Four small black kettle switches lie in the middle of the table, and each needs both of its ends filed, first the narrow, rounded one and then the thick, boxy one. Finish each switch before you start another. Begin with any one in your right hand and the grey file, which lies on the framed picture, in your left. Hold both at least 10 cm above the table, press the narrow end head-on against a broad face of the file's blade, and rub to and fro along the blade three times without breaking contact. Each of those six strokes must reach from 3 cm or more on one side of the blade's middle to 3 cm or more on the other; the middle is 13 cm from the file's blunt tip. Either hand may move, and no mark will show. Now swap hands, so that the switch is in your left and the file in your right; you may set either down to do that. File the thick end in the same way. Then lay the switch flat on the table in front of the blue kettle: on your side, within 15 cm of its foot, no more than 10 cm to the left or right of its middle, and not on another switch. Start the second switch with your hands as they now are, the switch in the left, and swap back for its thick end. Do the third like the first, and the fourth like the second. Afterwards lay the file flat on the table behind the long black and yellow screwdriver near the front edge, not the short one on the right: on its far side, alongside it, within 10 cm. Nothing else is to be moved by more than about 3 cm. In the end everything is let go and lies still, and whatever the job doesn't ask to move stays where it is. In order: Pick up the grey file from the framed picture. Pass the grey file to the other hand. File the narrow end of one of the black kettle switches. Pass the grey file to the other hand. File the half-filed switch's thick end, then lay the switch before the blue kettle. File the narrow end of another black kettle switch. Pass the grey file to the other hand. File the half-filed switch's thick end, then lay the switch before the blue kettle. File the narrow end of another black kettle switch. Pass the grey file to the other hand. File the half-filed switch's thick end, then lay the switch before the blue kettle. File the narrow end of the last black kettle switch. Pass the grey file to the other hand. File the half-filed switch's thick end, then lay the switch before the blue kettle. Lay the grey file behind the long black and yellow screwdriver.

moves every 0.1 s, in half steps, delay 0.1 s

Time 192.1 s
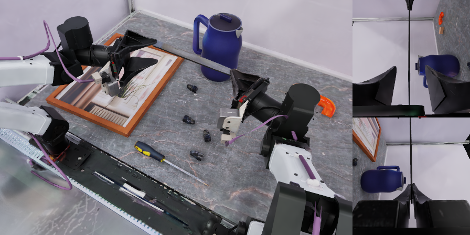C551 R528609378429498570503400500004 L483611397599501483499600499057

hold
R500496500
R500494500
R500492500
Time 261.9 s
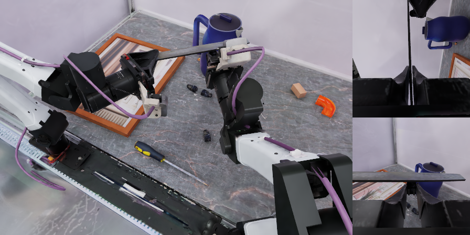C551 R517605392481473594598494518019 L485601384581499558499600502005

R420500476503478496490
R411500472501474497490 L508500498
R416500471503474498490 L510500497
R407500465501470502490 L509500495
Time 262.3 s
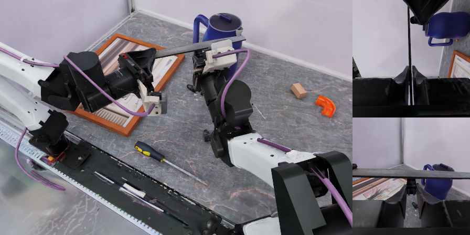C551 R508605390475473593597494525019 L484601386579499561500600501005

R403498462499466507490 L510502494500506500495
R417498466499470507490 L510502494500508500495
R433498471495472516490 L511502491500508500495
R453496478493474524490 L511502491500508500495
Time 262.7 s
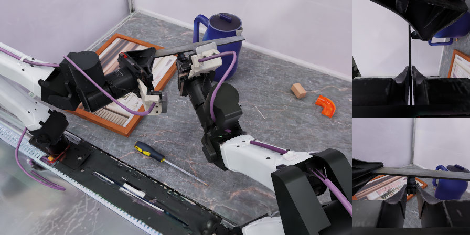C551 R498605387467473590594496533019 L484601386579499561500600501005

R486496492493484524490 L511500491500508500495
R515496503496494521490 L510500492500506500495
R544496514499504514490 L510500492500506500495
R567496522501512511490 L509500491
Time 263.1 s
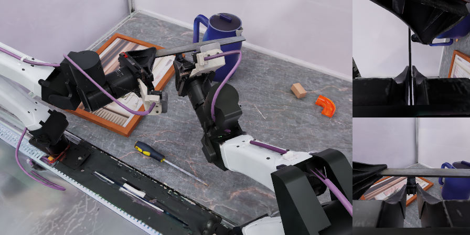C551 R497605386465473590593505537019 L484601386579499561500600501005

R572496522500518509490 L505500493
R587494525502526508490 L502500495
R591494525501530506490 L496500497
R593494524503532505490 L493498499
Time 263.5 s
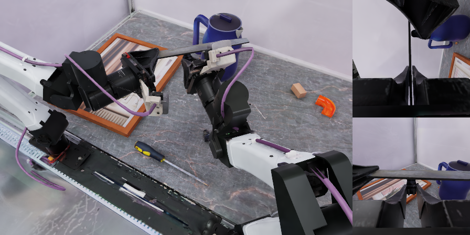C551 R503605388467474591593506536019 L486601385581499558500600501005

R582494521503530505490 L492498502
R573494517504530503490 L491498505
R570494516504530500490 L492498507
R572494515504530500490 L492498507
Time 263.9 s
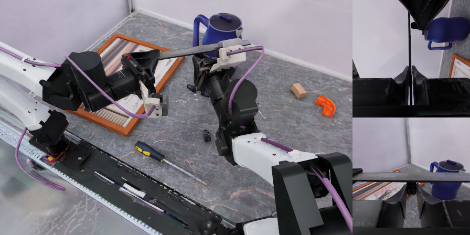C551 R510605390472474592595505531019 L486601384582499557500600501005

R570496514503530498490 L492498507
R567496513503528498490 L492498507
R564496513503528498490 L493498508
R564496513503528498490 L493498508
